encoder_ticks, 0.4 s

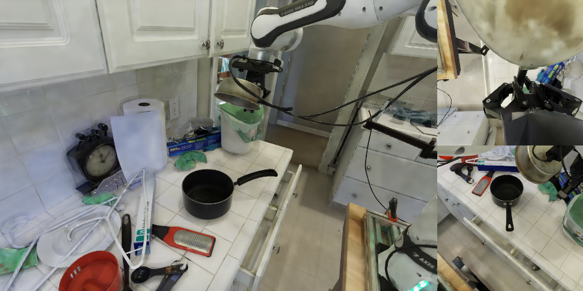R joints -33 17 11 -94 6 108 68, 594 -217 288, -1 16 -99, 100 0 -1, 22. Camera 315 551 585, 40 -76 -51, -86 -50 7
1675,2240,2171,975,2111,3281,2825,22

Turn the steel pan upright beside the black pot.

1673,2253,2185,970,2087,3276,2627,0
